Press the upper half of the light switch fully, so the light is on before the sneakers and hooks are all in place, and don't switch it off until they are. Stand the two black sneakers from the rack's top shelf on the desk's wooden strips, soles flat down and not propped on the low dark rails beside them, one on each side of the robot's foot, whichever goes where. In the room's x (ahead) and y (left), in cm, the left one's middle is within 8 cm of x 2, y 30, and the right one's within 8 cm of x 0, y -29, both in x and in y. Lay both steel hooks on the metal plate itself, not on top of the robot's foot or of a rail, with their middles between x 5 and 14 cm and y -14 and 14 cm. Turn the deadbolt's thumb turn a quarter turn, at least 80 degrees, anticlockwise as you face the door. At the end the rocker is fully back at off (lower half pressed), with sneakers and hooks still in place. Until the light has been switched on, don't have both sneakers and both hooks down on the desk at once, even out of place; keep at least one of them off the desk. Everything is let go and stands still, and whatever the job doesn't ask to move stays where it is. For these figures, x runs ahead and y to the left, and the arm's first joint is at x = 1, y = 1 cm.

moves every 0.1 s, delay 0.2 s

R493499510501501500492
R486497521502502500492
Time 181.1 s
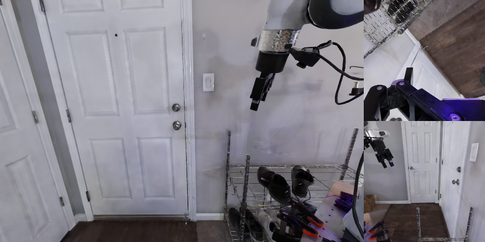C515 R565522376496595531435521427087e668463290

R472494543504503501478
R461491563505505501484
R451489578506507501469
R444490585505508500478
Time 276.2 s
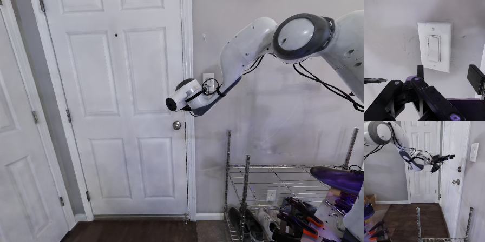C515 R533507494551482584414490550061e586473368

R502505497
R501504500
R499502502
R498500502
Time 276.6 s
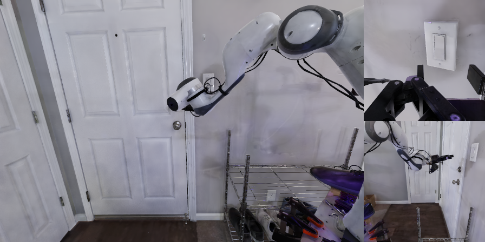C515 R535507492551482584414490550061e588471367

R498499503
R498499503
R498499503
R498499503
R498499503
R498499503
R498500502
R498501502
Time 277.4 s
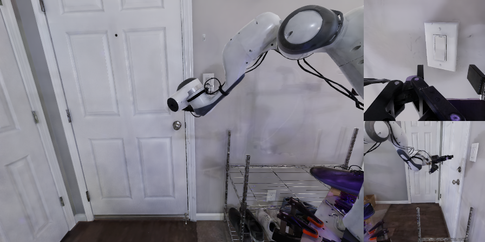C515 R535507491551482584414490550061e588471367

R499502502
R499502502
R499502502
hold
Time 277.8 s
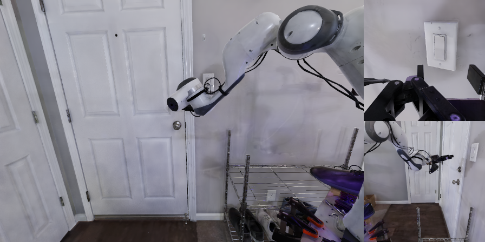C515 R535507492551482584414490550061e587471367

hold
hold
hold
hold
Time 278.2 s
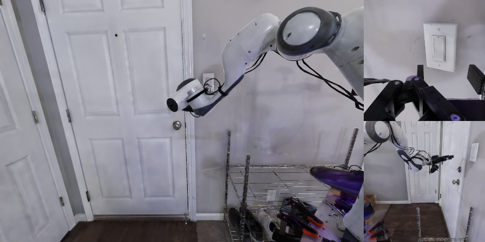C515 R535508492551482584414490550061e587471367

hold
hold
hold
hold
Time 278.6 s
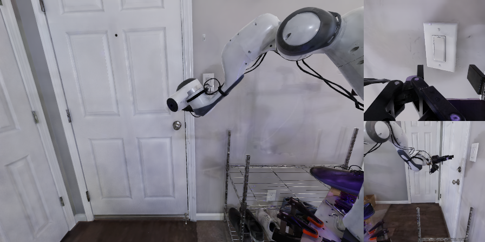C515 R535508492552482584414490551061e587472367

hold
hold
hold
hold
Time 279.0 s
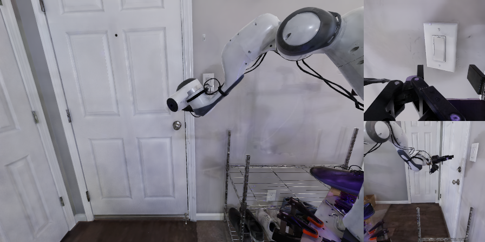C515 R535508492552482584414490551061e587472367

hold
hold
hold
hold
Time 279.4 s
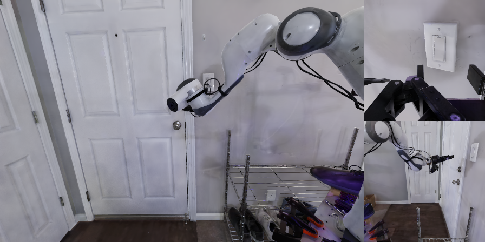C515 R535508492552482584414490551061e587472367

done
